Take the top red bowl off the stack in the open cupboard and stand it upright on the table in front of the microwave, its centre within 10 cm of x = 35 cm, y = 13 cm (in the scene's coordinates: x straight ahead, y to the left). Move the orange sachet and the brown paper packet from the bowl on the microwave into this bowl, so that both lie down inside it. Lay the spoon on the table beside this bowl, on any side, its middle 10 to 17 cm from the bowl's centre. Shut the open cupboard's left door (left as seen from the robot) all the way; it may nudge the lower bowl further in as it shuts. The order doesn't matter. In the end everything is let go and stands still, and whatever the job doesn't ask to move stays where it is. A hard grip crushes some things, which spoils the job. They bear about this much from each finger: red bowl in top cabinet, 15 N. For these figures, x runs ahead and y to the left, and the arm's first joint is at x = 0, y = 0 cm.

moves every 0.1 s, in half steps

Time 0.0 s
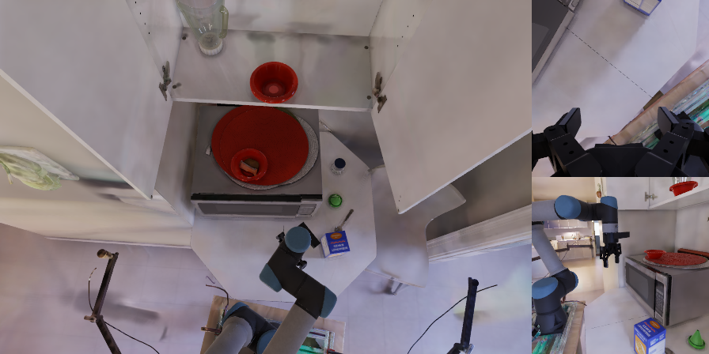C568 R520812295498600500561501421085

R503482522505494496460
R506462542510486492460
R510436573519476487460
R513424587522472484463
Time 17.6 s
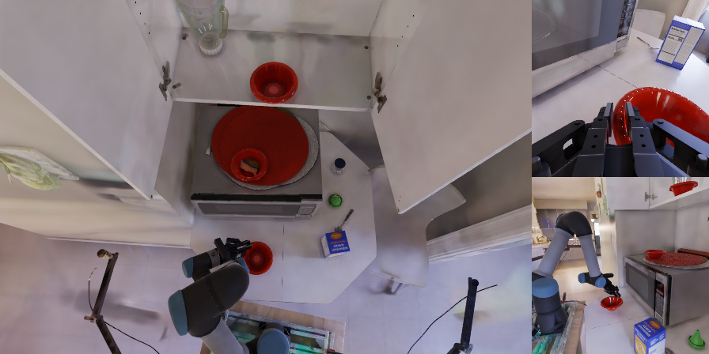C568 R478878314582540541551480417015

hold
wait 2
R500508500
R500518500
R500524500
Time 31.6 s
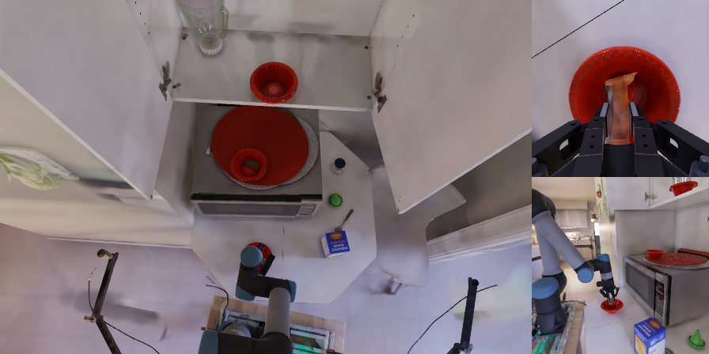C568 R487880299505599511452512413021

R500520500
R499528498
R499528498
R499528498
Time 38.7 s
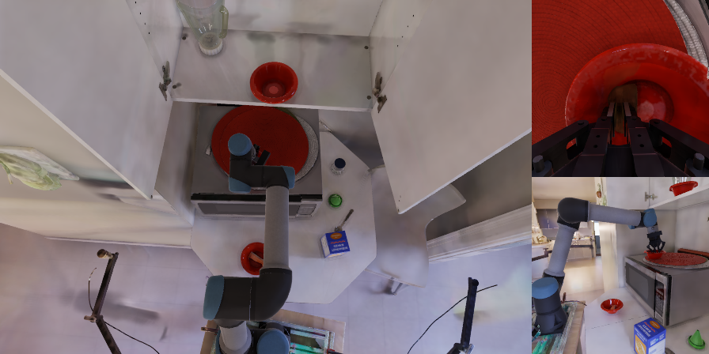C568 R483814389511597520452523415009

hold
hold
R500504500
R499504496500500500524
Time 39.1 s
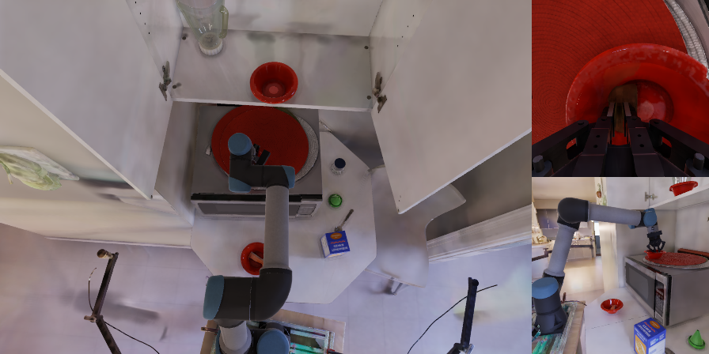C568 R483813389511597520452522415009

R496504495500500500524
R496502495500500500523
R499502498500500500511
R498498494489500506500
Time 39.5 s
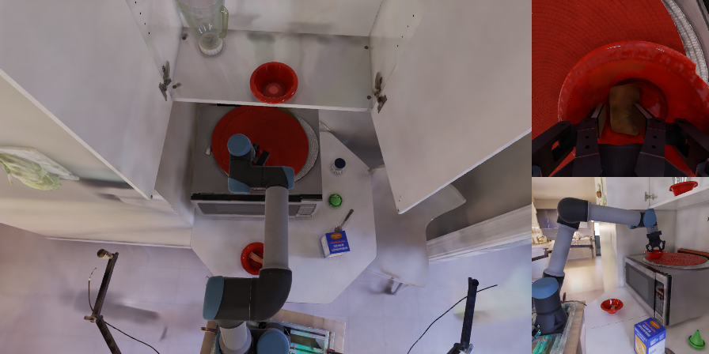C568 R483814388511598519452522415033

R495492491477500512500
R494496487468500517514
R493504486469500519514
R495514491481500513513
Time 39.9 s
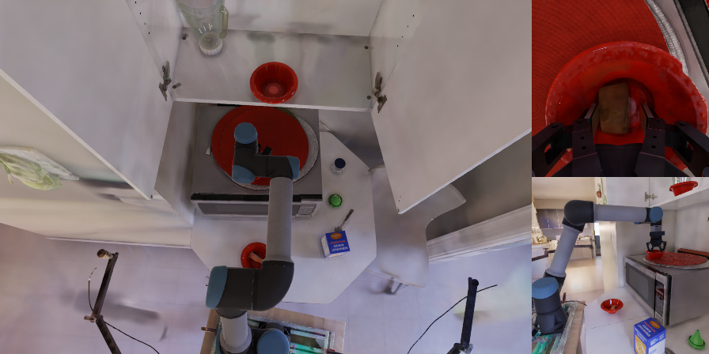C568 R482814386501600502451502413047

R497516497493500504500
R501512502500500500460
R502504499500500500460
R500498500500500500460
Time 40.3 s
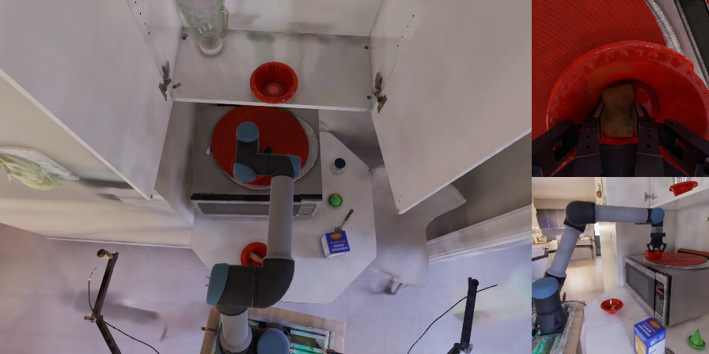C568 R481816385500600500451500413026

R500500500500500500469
R500500500500500500479
R500500500500500500479
R500500500500500500479
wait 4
R500456500
